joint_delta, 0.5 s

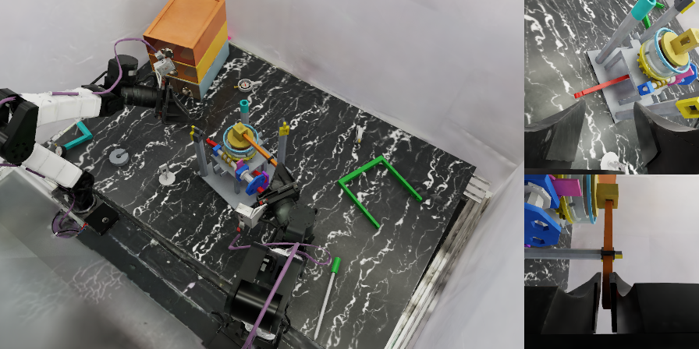R joints 15 83 17 66 -49 -89, 317 -113 196, 44 90 0, -1 0 100, 12. L joints 5 74 36 8 46 -10, 333 204 160, 66 -68 -33, -49 -72 50, 60. Camera -167 -423 1105, 42 31 -85, 60 -80 1

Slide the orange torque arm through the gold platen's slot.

R515506506500516500488 L500500500500500500499
